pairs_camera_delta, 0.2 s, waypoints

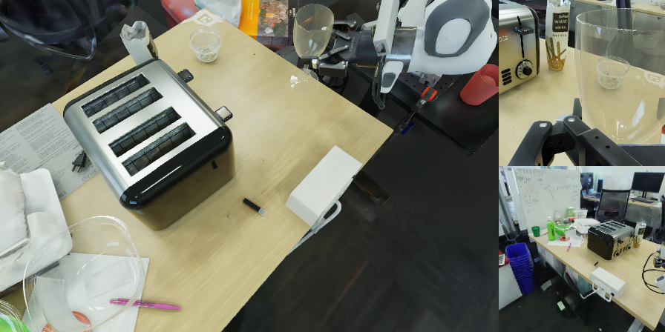R 135 -278 669, -92 -18 36, 30 -90 32, 74. Camera 632, 1 -46 -89

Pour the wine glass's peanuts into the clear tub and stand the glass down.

position x=+0 y=+17 z=+14 rotation rx=-6.8 ry=-3.4 rz=+2.7 grip=-9
